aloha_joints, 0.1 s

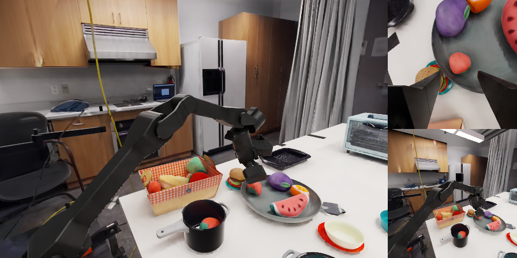R joints 15 140 121 -45 -1 39, 558 153 97, 42 12 -90, -34 -90 -28, 55. Camera 136 -315 429, 39 88 -26, 91 -42 -4
[0.262, 2.446, 2.120, -0.792, -0.011, 0.684, 0.64]

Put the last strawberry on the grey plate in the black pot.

[0.263, 2.473, 2.133, -0.776, -0.011, 0.688, 0.73]
